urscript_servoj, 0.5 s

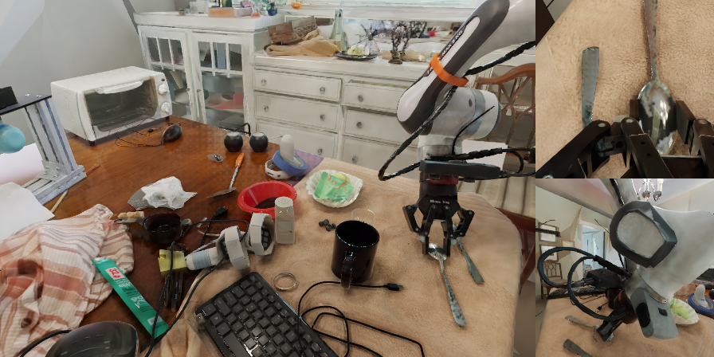R joints -8 24 -19 -134 35 119 12, 361 -93 25, -24 58 -78, 93 38 0, 37. Camera 378 533 518, 46 -72 -51, -85 -53 -2
servoj([-0.1422, 0.4132, -0.3377, -2.3320, 0.6167, 2.0782, 0.2063])
rq_move(147)

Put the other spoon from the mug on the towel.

servoj([-0.1430, 0.4069, -0.3404, -2.3387, 0.6175, 2.0815, 0.2053])
rq_move(93)
